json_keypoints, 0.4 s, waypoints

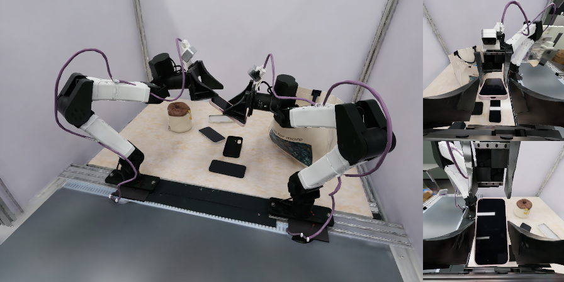R 180 -22 284, 0 100 6, 100 0 -2, 75. L 178 21 345, -1 -99 16, -100 1 1, 72. Camera -570 -147 668, 79 20 -57, 24 -97 0
{"right": {"points": [179.0, -141.4, 276.7, 131.9, -21.4, 285.0, 227.2, -21.8, 283.1]}, "left": {"points": [178.4, 139.1, 325.9, 131.7, 21.0, 345.5, 223.8, 20.2, 344.2]}}

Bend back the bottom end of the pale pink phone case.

{"right": {"points": [178.6, -142.3, 276.3, 138.7, -22.6, 284.6, 218.8, -22.5, 282.9]}, "left": {"points": [179.5, 137.6, 311.4, 133.8, 19.0, 331.5, 226.6, 19.3, 330.2]}}
